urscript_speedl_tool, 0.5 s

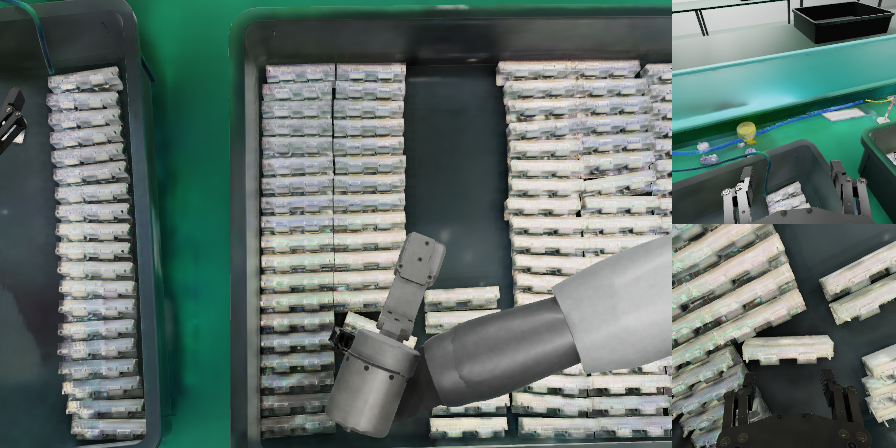R 44 975 57, 5 98 17, 93 2 -36, 62. L -331 721 273, 21 29 93, 98 -1 -22, 72. Camera 1046, 0 98 20, 100 0 0

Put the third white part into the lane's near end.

speedl(in_tool([0.005, 0.000, 0.029, 0.00, 0.00, 0.00]), a=5) # right
rq_move(30) # right
speedl(in_tool([0.000, 0.000, 0.000, 0.00, 0.00, 0.00]), a=5) # left
rq_move(0) # left
